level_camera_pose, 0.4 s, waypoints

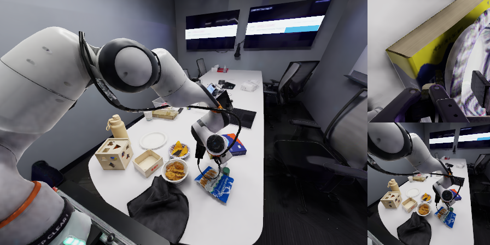R 175 566 599, 20 70 68, 19 -71 68, 36. Camera 641, -3 52 85, 100 5 0
R544642400520570568519429568036

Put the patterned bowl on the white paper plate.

R544642400520570568519429568034
